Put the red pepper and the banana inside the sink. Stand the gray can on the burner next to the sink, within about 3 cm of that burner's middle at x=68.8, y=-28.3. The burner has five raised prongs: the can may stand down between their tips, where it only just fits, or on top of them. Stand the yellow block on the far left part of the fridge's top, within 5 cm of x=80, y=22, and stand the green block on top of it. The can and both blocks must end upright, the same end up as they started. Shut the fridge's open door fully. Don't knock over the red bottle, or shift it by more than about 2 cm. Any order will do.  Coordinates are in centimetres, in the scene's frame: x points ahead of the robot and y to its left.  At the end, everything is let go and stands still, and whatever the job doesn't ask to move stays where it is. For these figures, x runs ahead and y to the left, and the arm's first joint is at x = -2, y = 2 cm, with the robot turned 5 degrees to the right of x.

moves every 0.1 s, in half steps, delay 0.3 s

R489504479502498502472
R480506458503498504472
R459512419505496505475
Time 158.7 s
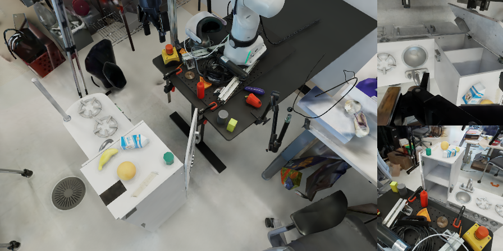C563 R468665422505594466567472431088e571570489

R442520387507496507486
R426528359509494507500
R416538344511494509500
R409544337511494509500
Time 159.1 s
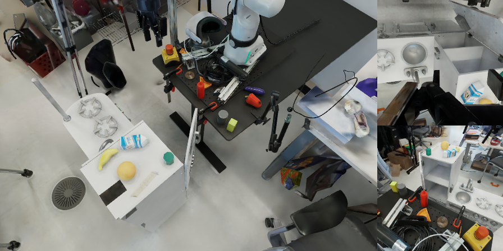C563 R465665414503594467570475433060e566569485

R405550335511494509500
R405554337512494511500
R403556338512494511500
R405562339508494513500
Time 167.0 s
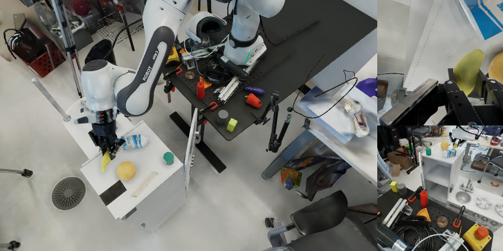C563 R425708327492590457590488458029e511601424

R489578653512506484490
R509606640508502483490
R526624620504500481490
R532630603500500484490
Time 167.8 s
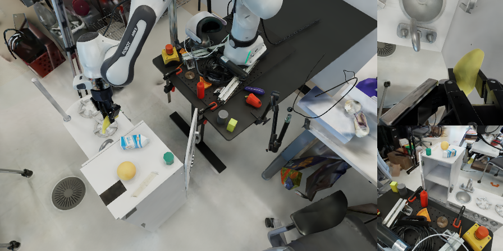C563 R418723370498594467585484450029e506597436

R502664542495504491490
R492670531493504495490
R479676509490506501490
R469682492487506506490
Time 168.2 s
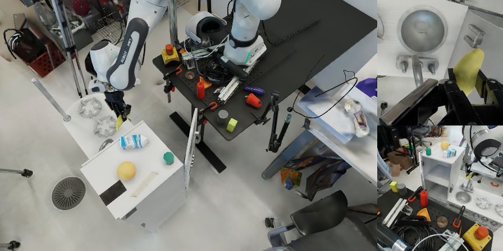C563 R424749385507594468582477448029e497607438

R460686475485508508490
R453688464485508510490
R448688457485508510490
R445686451485508510490
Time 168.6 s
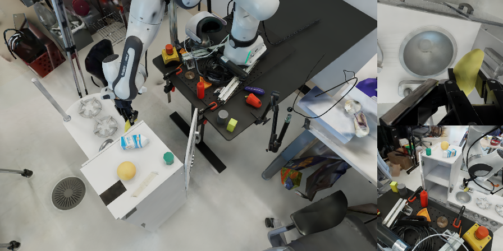C563 R426770389506594466581475447029e489621439

R446670447487508510490
R448654446489508510490
R451626452491506509490
R457604453495504507490
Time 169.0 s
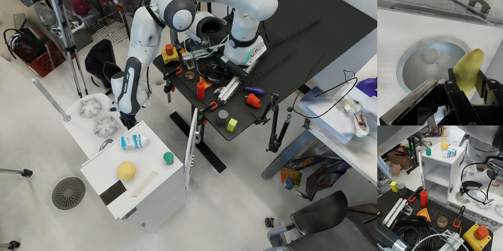C563 R424799384503592462580475445029e484647439

R464576458495502505490
R469558466
R479550481
R488548489
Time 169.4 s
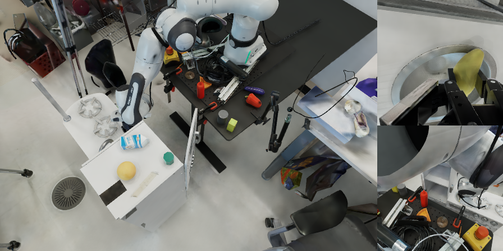C563 R421812379500591459579476444029e486665437

R493542495
R493534495
R494524497
R494518499
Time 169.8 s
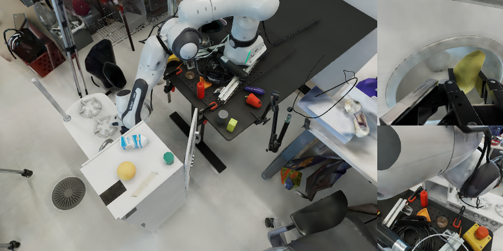C563 R419818376498591458580476444029e490674436

R494514501502500498521
R494512501501500496521
R496510503501500496521
R494508501502500498513
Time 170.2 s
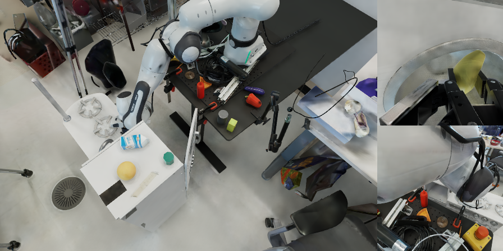C563 R419820375497591458580476444029e491677436

R494504501
R494502499
R496500499
hold
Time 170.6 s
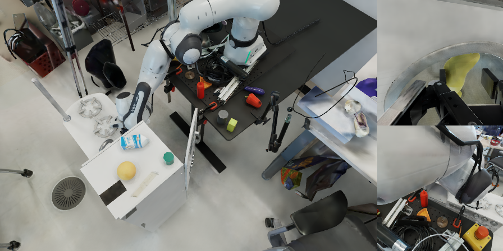C563 R419821376499591458579475444050e492679436

hold
hold
hold
hold
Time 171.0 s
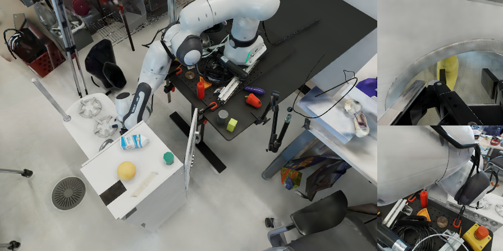C563 R418821375499591458579476444050e492680436

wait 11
R504474512
R503450522
R507406537
R510368547500496502500
R531336552502486502500
R552314554506476501500
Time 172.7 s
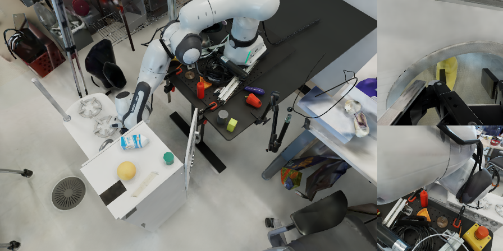C563 R418819377499591459579476444050e491676436

R582308553510470501500
R615316557514466498500
R642330561518462496506
R648338567520460495506
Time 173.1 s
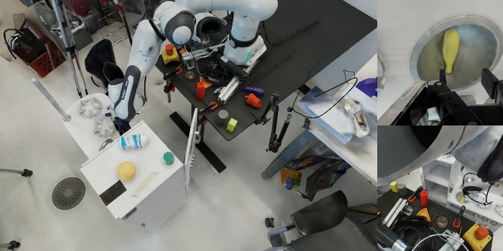C563 R412794383497591459584480449050e484650440

R634334568520460497500
R609320560516462500500
R599310547514462502500
R598308537515462504500
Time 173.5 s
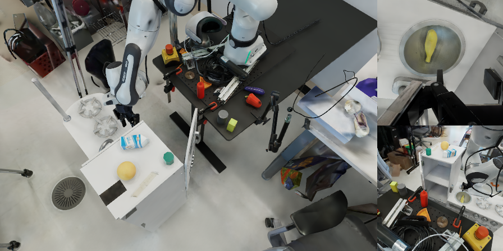C563 R427772390505594466591482462056e488622443

R604312524515460506500
R611318513513460506500
R619326500509462507500
R622332491505462509500
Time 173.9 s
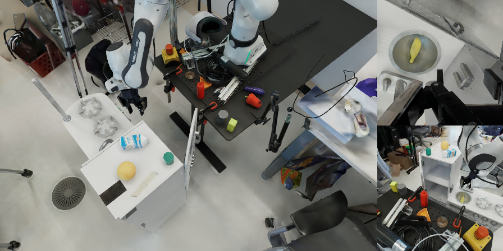C563 R439748396510596475596484478056e502598445

R629342480500462514500
R633348472496462517500
R639362457492462517500
R644370448490460517500
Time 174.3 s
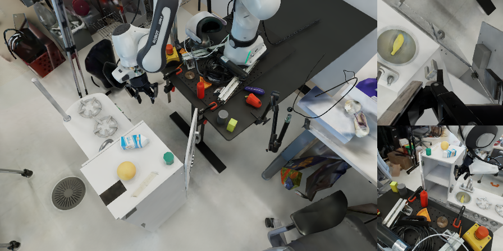C563 R454728396512597480599487493056e519582448

R649386439488460518500
R653396435486462518500
R658412432486462518500
R660424432484460518500
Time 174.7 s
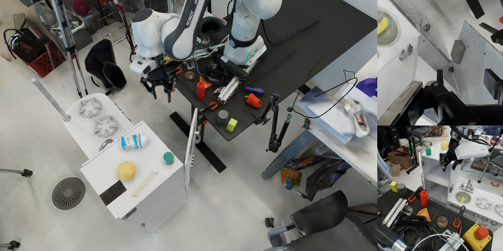C563 R474711391510598481599492509056e540571454

R665450435488454516500
R665472439490448514500
R658506446493440511500
R653534449495434507500
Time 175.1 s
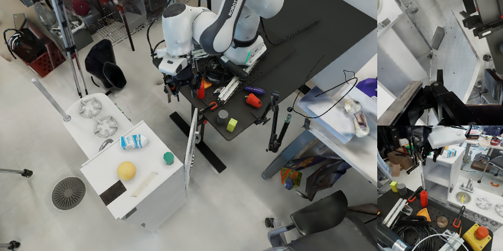C563 R502701382508597479596498530056e560567462

R641560453497436505500
R633578452497438505500
R616586450496446503500
R604588449496450501500
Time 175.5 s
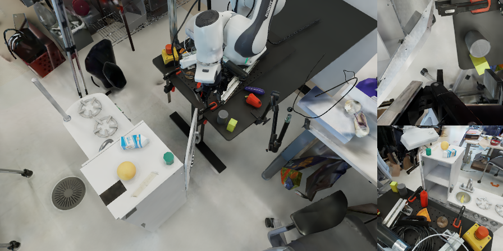C563 R524705379512598483585499553056e566567465

R576582449494462501500
R552576449492474501500
R529560448490484501500
R515546447490490499500
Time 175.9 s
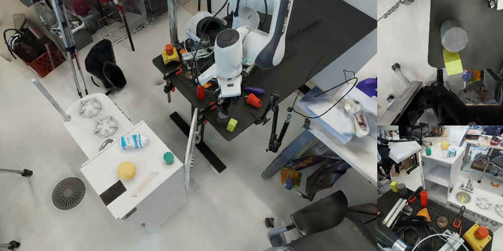C563 R544719378516598490567497574056e561568456

R507530447490492499500
R505518447490494501500
R503506447490496501500
R503498449490496501500
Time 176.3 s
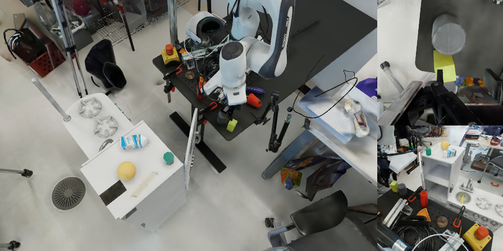C563 R547728378517598491564496577056e555570446

R503494451490496501500
R502492453490496501500
R502492453490496501500
R502492453490496501500
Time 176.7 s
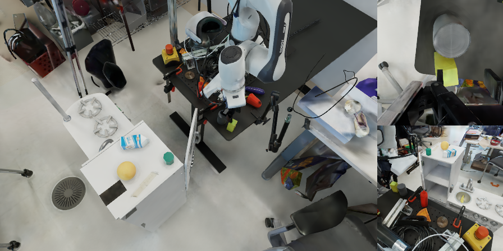C563 R547730378517598491564496577056e553571443

R505494459490496501500
R504498473494496501500
R504500487
hold
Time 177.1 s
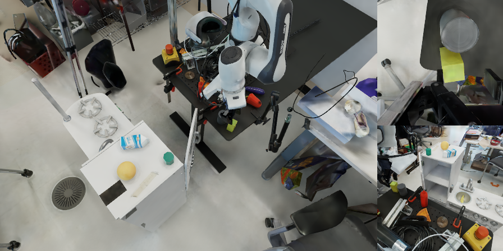C563 R547729374517598489563498578056e553572442

hold
hold
R499498504
R499498504
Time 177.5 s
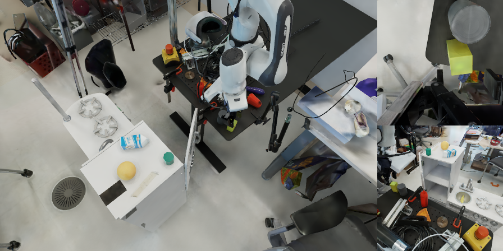C563 R547729371517598487562500579056e552572441

R499498504
R499498504
R499498504
R499498504
R499498504
R499498504
R499498504
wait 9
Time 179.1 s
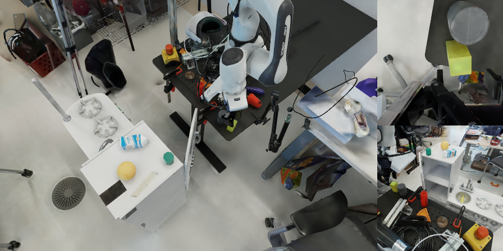C563 R547729372517598487562500579056e553572441

hold
R500502500500490500500
R498504500500480500500
R496510501500474500500
R494516503502474500500
R496530503502480498500
R498546502503488495500
